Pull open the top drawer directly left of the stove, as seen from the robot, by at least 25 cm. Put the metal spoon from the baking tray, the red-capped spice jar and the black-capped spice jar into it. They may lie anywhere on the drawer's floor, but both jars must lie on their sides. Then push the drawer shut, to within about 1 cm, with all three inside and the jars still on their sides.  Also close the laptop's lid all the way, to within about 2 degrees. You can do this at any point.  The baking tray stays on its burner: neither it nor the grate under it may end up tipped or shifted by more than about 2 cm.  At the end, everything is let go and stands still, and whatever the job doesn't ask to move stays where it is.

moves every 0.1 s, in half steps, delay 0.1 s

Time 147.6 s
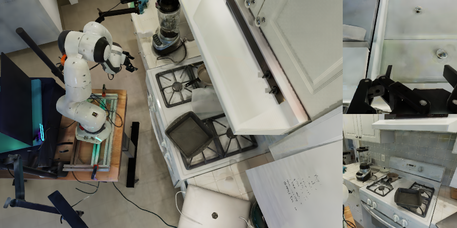C571 R435870471559579519469500595086e403719400

hold
hold
hold
hold
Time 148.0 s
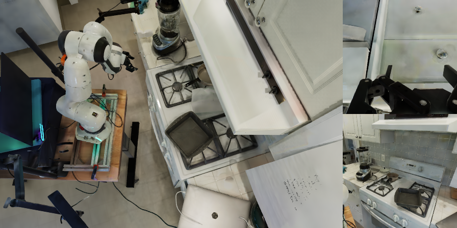C571 R435870471559579519469500595086e403719400

done
